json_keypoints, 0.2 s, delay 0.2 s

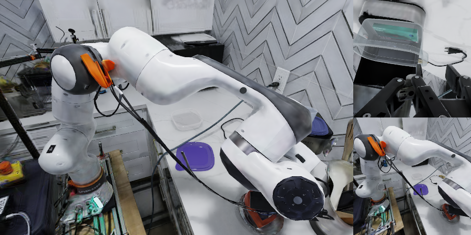R 574 -344 145, 63 50 -60, -71 69 -17, 38. Camera 139 -568 602, 35 74 -57, 90 -44 -2
{"arm": {"points": [499.0, -403.5, 217.6, 594.6, -363.9, 150.4, 553.7, -324.1, 140.6]}}

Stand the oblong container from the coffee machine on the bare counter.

{"arm": {"points": [521.3, -392.0, 191.6, 618.1, -345.3, 130.9, 576.2, -306.9, 121.1]}}
